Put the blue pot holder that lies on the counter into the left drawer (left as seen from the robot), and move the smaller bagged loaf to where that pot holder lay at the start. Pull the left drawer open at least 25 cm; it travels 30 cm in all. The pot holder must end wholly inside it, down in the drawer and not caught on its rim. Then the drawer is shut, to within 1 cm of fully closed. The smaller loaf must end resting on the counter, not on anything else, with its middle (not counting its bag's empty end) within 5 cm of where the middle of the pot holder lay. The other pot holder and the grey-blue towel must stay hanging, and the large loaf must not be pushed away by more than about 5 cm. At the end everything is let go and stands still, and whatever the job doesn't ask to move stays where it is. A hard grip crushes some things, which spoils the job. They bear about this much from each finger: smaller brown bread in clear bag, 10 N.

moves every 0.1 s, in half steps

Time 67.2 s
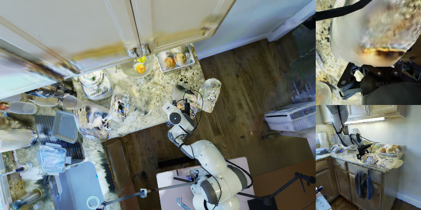C585 R533851273507597522504522402088e578722175

R469486509505494507500
R468486511505494507500
R466486512506494508500
R470488511505494507500
R477492507502496504500
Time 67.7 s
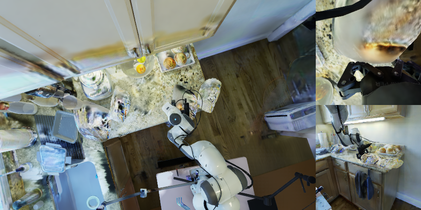C585 R531850273504597524505524403088e578722174

R487496505
R493498505
R498500505
R500500504
R502502504
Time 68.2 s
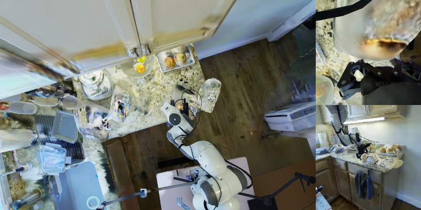C585 R529849274503597524506524403088e577722174

R501502502
R503504501
R503504501
R503504501
R503504501
R500504500
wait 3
